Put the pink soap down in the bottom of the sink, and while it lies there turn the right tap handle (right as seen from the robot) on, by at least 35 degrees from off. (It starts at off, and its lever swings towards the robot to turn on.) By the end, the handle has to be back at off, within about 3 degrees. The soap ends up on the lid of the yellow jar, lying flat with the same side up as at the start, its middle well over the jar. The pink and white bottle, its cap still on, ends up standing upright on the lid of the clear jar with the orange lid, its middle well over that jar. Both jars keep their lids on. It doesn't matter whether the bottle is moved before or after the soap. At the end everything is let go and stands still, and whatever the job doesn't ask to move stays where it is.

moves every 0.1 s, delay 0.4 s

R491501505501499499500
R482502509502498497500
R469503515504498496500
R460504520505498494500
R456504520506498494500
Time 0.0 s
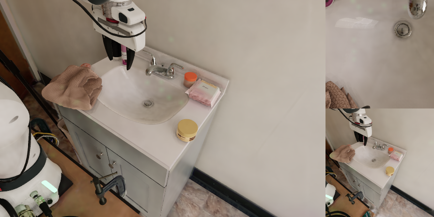C545 R467597405497600505580506441082e414480312

R454503520507498494500
R455502519507498494500
R455501518508498494500
R468499511506499495500
R468499511506500495500
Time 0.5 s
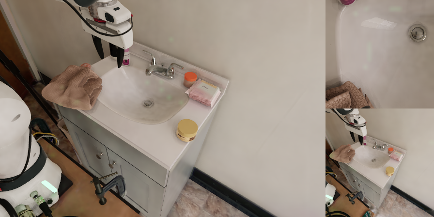C545 R456600411502600508583503445082e412480313

R468500512507500494500
R463502516508499494500
R471501511506499494500
R470504512506499495492
R469505515506499495492
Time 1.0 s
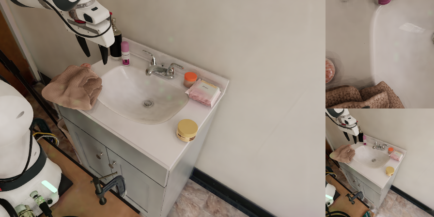C545 R442602419506599514585502448082e410481313

R463508519507499495500
R471507515505499496500
R472509515505499497495
R477508514505499497495
R479508515505500497500
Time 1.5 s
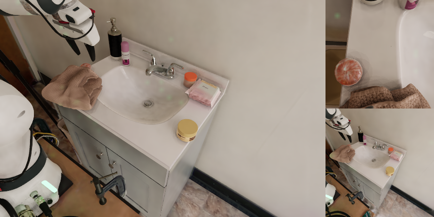C545 R429604424511597521587501450075e407481314

R481508515504500497500
R484506514504500498500
R489503513503500499500
R492501512
R493501512503501499500
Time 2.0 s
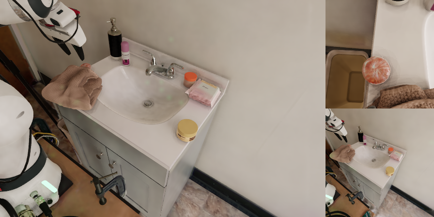C545 R418607428515595527588500452071e406481318

R493501512503501499500
R492501512503501499500
R491501511
R492501511503500500500
R494500510
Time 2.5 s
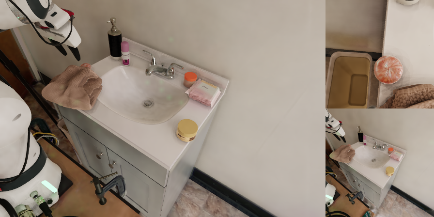C545 R414609431516594529588499453071e406481321

R497500509
R499499508
R500498507
R500498507
R500498507
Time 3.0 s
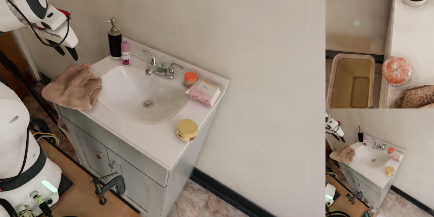C545 R411610432517594530588499453071e406481322

R500499506
R499500504
R499500502
hold
hold
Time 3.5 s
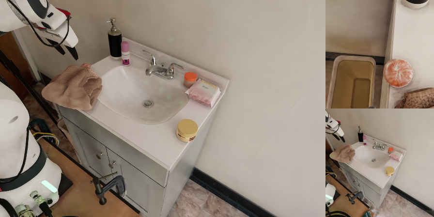C545 R411609433517594531588500453071e407481323

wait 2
R504506505500498499500
R507512511500496499500
R512522520500493500500
R515530527499492502500
R512528525498493503500
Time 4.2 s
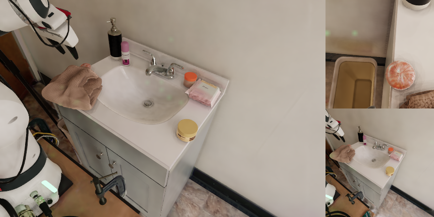C545 R411609434517593532588500453071e408481325

R508529525498494505506
R505529523498494504506
R504527519499496503500
R504526515499497502500
R503524512
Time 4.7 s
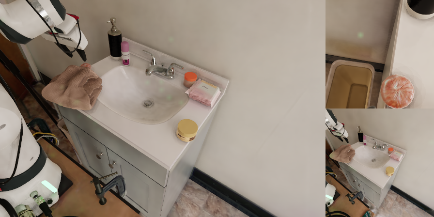C545 R416616440517593534592498460072e417483335

R500523510
R499522509
R499521508
R499516506
R499512505
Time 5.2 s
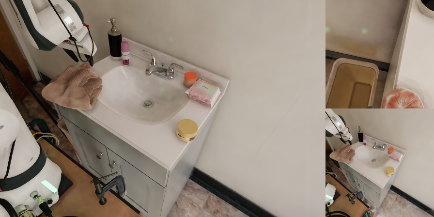C545 R419626446513593533594500465076e430488347

R498506503500500499495
R498502502500500499495
R499500502500500498492
R499499501500500498492
R500499501500500498495
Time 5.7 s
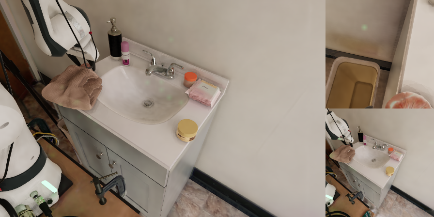C545 R420632447511594533594501465075e435492353

hold
hold
hold
R501498500
R502498499500500499495
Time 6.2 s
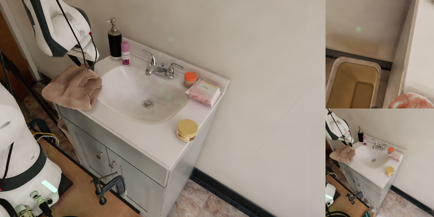C545 R419633448511594533594501465065e435493354

R502498499500500499495
R502499499500500499492
R502498499500500499492
R501498499500500499492
R501498499500500500492
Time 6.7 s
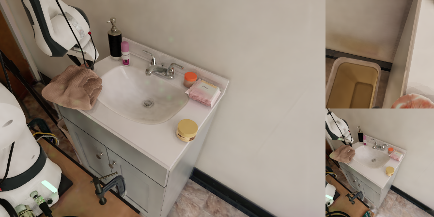C545 R419633448512594533594501465062e435493354

R501498499500500500492
R501498499500500500492
R500498499500500500495
R500499499500500500506
R502490499
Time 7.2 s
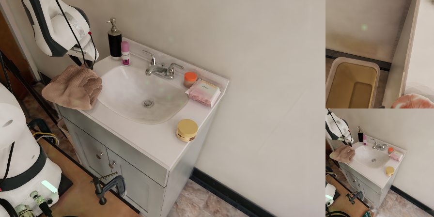C545 R419633448512594533594500465051e435493354

R503482500
R515472496
R527466490498498501500
R540475481496498501500
R546486474496497501500
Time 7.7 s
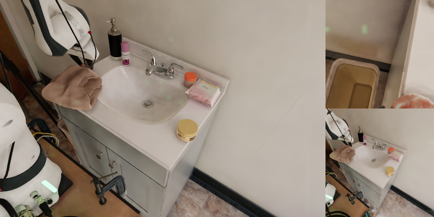C545 R419632449513593534594500465051e434492353

R545497472496497501500
R541503473497497503500
R539504476497497504500
R537503479498497504500
R539503480498497503500
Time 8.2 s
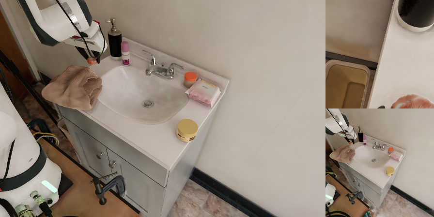C545 R431622446513594530594498465051e431487345

R539502480499497503500
R539502480499497503500
R538505479500497502500
R538508479501496501500
R536510479502496501500
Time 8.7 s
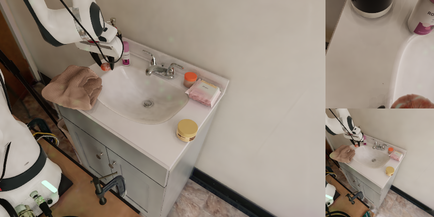C545 R448624437510596525595498467051e432486340

R535515478504495502500
R535519477505494502500
R532523478506494502500
R527526480507494502500
R521527485507493502500
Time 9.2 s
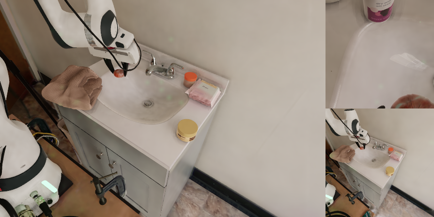C545 R463626429510597522596497471051e435486338

R515527488506493503500
R509524493506493503500
R505521496505494502500
R502516499505495502500
R501514500504495501500
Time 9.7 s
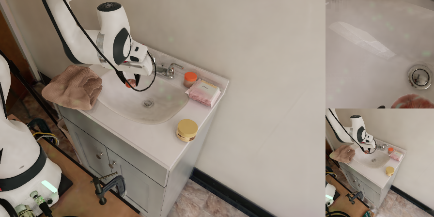C545 R476632419510596527597497475051e441487337

R500512500504495501500
R501513499504496501500
R501513497503496501500
R502514496503496501500
R501514497503496501500
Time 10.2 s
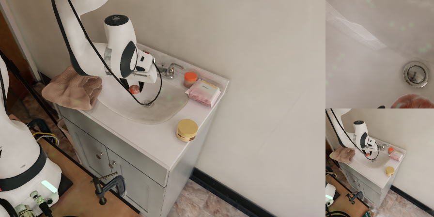C545 R479637416508595531598499479051e447490338

R499512499503496501500
R497511500503496502500
R496509501502496502500
R497508501502497502500
R498507501502497501500
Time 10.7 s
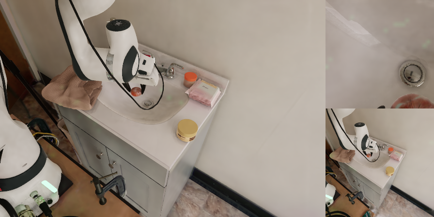C545 R481638415508594533598498480051e449491339

R499507501502497501500
R499507501502498501500
R500506500
R501504500
R502501500
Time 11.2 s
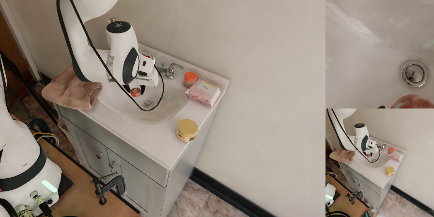C545 R480639415508594534598499482051e450491340

R502499501
R502498502
R502498502
R501498502
hold
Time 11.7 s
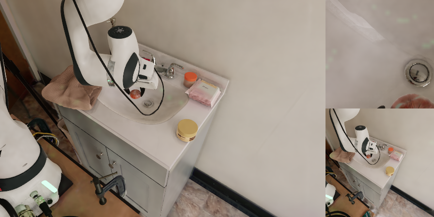C545 R480641414506593535599500483051e452493341

hold
hold
hold
hold
hold
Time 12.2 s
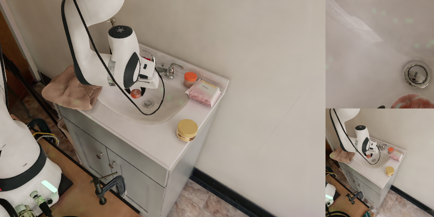C545 R480641415506593536599500483051e452493341

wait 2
R502507501501500501500
R503515504502500502500
R505529509504500504500
R505542514507499506500
R504542514506499506500
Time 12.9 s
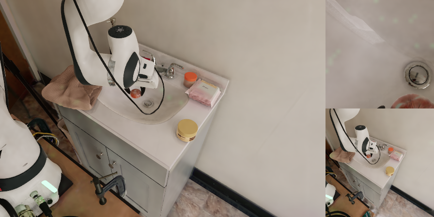C545 R480641415506593535599500483051e452493341

R505544514506499506500
R505541515505499505500
R505535515504499504500
R505531514504499503500
R505527513503499502500
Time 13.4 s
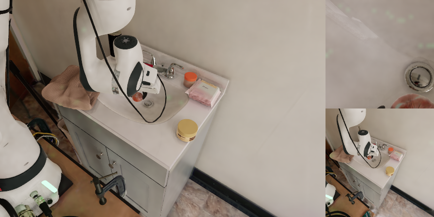C545 R482648417503592539598504483051e459499346

R505525512
R503520509
R501515508
R500510506502500500514
R499507504502500500512
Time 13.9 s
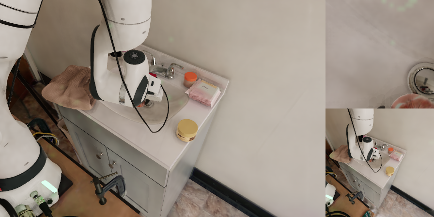C545 R484659420499591542598508484051e468509351

R499505503502500500507
R499505502
R499505502
R499506501
R497495497500500500500
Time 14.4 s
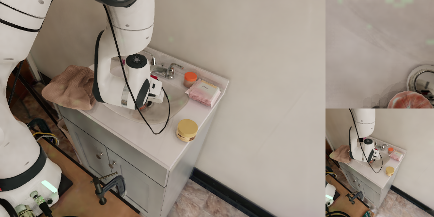C545 R485663422499591542598508485063e470513353

R495484492500499499500
R494465486499496497500
R491448478498493495500
R497432472496488491500
R504425466493484487500
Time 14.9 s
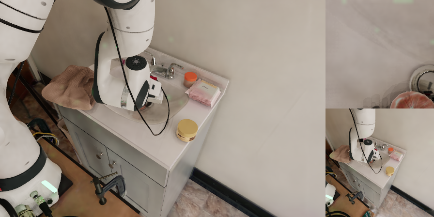C545 R484663422499590543599508485063e470513353

R515427463491481484495
R521434463490481482495
R517454466491485485500e469464449
R519461469491484485495
R519463473490483485495
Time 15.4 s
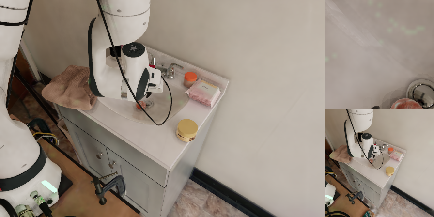C545 R484647421500590545600501498062e465503343

R525460481490480483493
R532459485489480481495
R538462491489480480492
R540466499488481481494
R541471508489482482492
